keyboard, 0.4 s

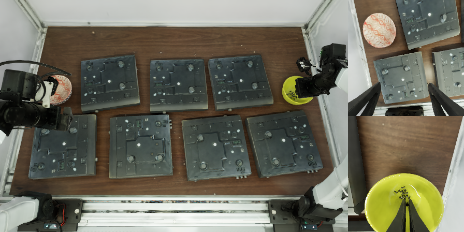R 464 820 414, -3 97 24, 99 0 13, 4. L -355 699 267, 4 95 32, 99 0 -14, 88. Camera 861, 0 93 36, 100 0 0

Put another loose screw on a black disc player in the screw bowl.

R> z14
